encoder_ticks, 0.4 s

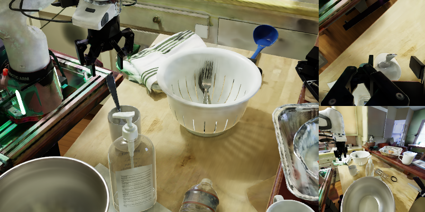R joints -6 -46 4 -167 5 117 27, 271 -1 196, -7 4 -100, 55 83 0, 67. Camera 916 -777 873, -42 66 -62, 85 53 -2
1981,1524,2092,148,2108,3382,2360,67

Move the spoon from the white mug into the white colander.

2003,1563,2097,90,2114,3487,2349,16
